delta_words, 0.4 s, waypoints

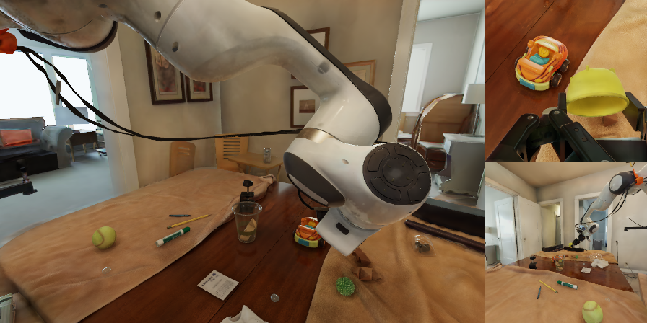R 243 288 503, 22 61 76, 97 -14 -18, 59. Camera 445, 0 27 96, 100 1 0

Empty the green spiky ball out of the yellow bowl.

R left 63 up 36 away 44 tipnear 17 ccw 5 tipright 3 close 40
